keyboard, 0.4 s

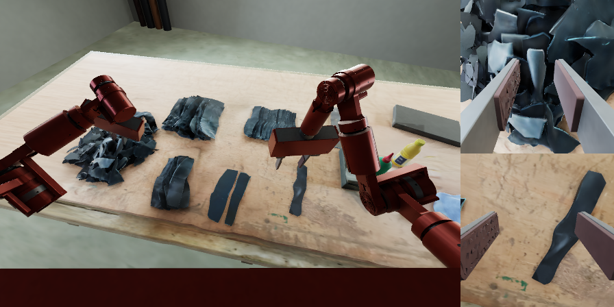R 190 520 375, 0 99 15, 100 -1 7, 68. L -396 526 490, -36 89 28, 91 40 -12, 29. Base. Head 0 52. Camera 616, 0 78 63, 100 0 0

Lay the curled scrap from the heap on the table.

L> a5 f17 w5 x1
